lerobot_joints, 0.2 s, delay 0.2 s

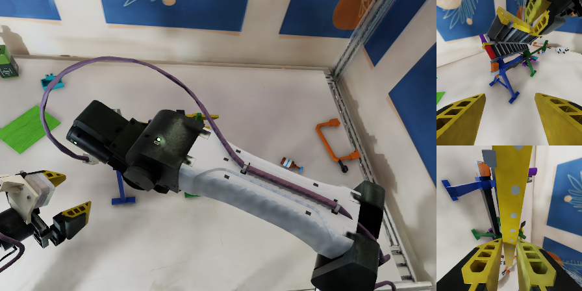R joints 62 111 111 -65 37 -29, 304 40 224, 68 0 -73, 73 -13 68, 19. L joints 1 32 15 -7 43 18, 232 193 160, 67 -67 -30, -71 -71 0, 74. Camera -1 -2 699, 53 -14 -84, -8 -99 12
{"right_j1.pos": 62.3, "right_j2.pos": 111.1, "right_j3.pos": 110.7, "right_j4.pos": -65.2, "right_j5.pos": 37.4, "right_j6.pos": -28.5, "right_grip.pos": 20, "left_j1.pos": 1.2, "left_j2.pos": 32.1, "left_j3.pos": 15.4, "left_j4.pos": -7.4, "left_j5.pos": 43.4, "left_j6.pos": 18.2, "left_grip.pos": 79}

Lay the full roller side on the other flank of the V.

{"right_j1.pos": 62.5, "right_j2.pos": 113.0, "right_j3.pos": 109.4, "right_j4.pos": -66.6, "right_j5.pos": 40.6, "right_j6.pos": -29.0, "right_grip.pos": 0, "left_j1.pos": 1.2, "left_j2.pos": 32.1, "left_j3.pos": 15.4, "left_j4.pos": -7.4, "left_j5.pos": 43.4, "left_j6.pos": 18.2, "left_grip.pos": 80}
